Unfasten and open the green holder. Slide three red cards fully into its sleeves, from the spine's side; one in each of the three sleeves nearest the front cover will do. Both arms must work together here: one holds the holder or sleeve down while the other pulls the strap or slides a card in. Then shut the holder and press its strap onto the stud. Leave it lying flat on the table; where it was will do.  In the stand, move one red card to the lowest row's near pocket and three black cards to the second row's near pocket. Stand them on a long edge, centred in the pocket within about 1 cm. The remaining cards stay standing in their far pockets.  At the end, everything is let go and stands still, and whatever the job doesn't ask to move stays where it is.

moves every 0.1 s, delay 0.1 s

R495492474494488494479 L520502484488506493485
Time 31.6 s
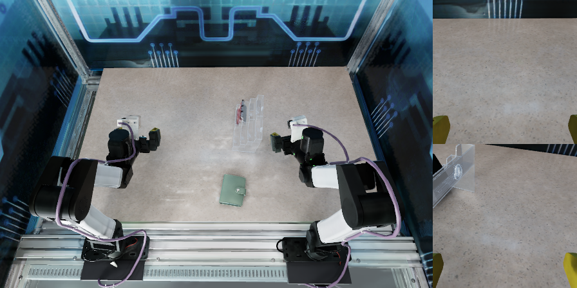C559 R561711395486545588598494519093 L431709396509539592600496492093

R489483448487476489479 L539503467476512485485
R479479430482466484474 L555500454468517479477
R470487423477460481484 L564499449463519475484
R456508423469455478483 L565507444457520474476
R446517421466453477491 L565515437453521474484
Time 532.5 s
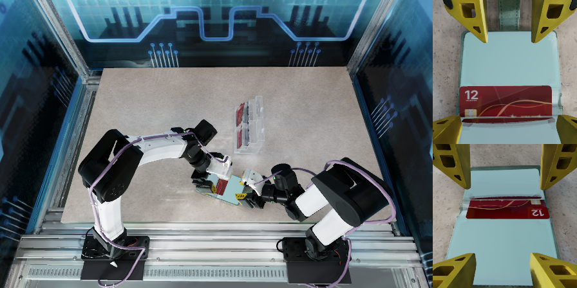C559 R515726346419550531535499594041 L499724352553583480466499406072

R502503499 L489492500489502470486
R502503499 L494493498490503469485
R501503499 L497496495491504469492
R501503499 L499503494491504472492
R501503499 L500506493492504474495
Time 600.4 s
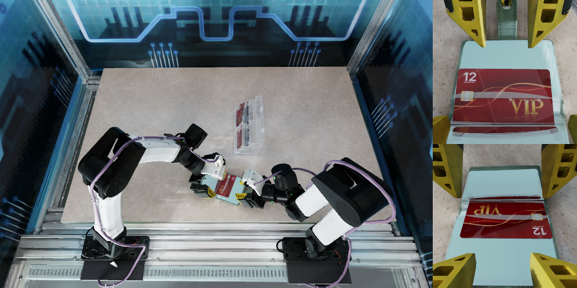C559 R515726346419550531535499594041 L500727351566571475466499406093

R501503498
R501503498
R501503498
R502503499
R502503499
R501503498
R501503498
R501503498
R501503498
R501503498 L500501500
R501503498
R501503498
R501503498
R501503498
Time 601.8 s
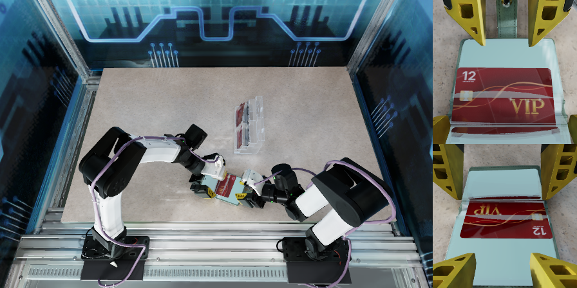C559 R515726346419550531535499594041 L500727351566571476466500406093

R501503498
R501503498
R501503498
R501503498
R502503498 L500501500
R502503499
R502503498
R501503498
R501503498
R501503498
R501503498
R501503498
R501503498
R501503498
R501503498 L499502500
R501503498 L499502500
R501503498
R501503498
R501503498
R501503498
R501503498
R501503498
R501503498
R501503498
R501503498
R501503498
R501503498
R501503498 L500501500500500500495
R501503498 L500500500500500500495
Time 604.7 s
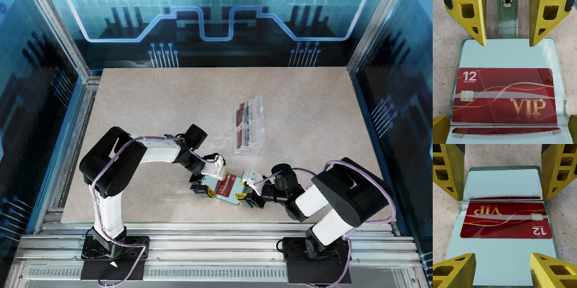C559 R515726346419550531535499594041 L500727351567570476466500406092

R501503498 L499500500500500501495
R501503498 L499500499501500501495
R501503498 L499500499501500501495
R501503498 L499500500501500501495
R501503498 L500500500501500501495
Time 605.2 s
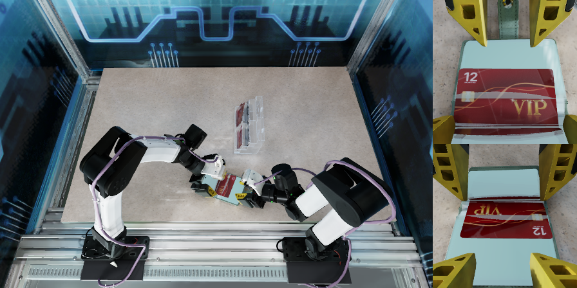C559 R515726346419550531535499594041 L500727351567570476465500406085

R501503498 L500500500501500501495
R501503498 L500499500501500501495
R501503498 L500500500501499501508
R501503498
R501503498
